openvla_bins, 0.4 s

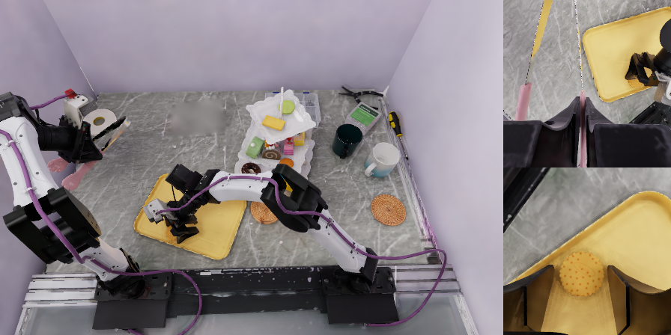R -234 193 958, -64 72 27, -59 -69 42, 64. L -392 -35 819, 49 -3 87, 80 41 -44, 5. Camera 941, 2 -53 -85

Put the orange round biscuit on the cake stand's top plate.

127 129 129 128 128 128 171 128 128 128 128 128 128 0
